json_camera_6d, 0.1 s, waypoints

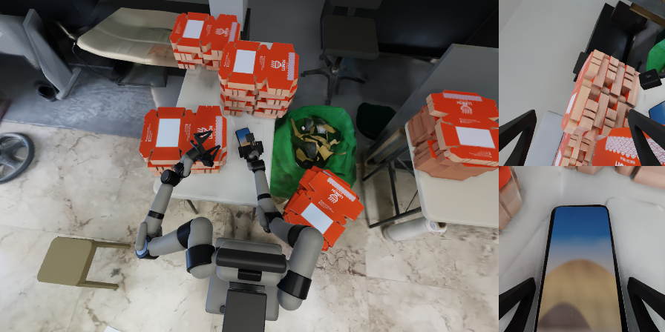R -7 -120 1390, -26 -48 84, 95 -27 14, 89. L -156 -115 1074, 75 -61 23, 28 62 73, 89. Camera 1244, 2 -41 -91
{"right": {"position": [-0.007, -0.120, 1.390], "rotation": [-0.161, -0.832, -0.532, 0.951, -0.275, 0.142], "gripper": 0.089}, "left": {"position": [-0.156, -0.115, 1.074], "rotation": [0.595, 0.488, -0.638, 0.277, 0.621, 0.733], "gripper": 0.089}}

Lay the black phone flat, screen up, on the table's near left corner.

{"right": {"position": [-0.007, -0.119, 1.395], "rotation": [-0.157, -0.826, -0.541, 0.951, -0.273, 0.141], "gripper": 0.089}, "left": {"position": [-0.155, -0.115, 1.073], "rotation": [0.596, 0.496, -0.631, 0.264, 0.621, 0.738], "gripper": 0.089}}
